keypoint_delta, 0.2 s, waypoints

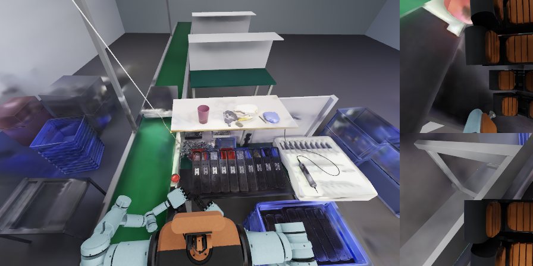R 35 1233 390, -5 89 44, 30 44 -85, 144, tips -79 -43 124, -125 -204 92, -100 -217 87, -14 -82 62, 5 -92 53. L -122 1207 476, -5 87 48, 61 -36 71, 11, tips -72 86 97, -69 108 104, -45 112 101, -12 83 62, 8 92 53. Camera 1219, 0 73 69, 100 0 0

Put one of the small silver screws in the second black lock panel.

R500500500500499504502502496t500500500i500500499m499499499l500500500 L500498505501500503496503496t500500500i500500500m500500500r500499499l500500500
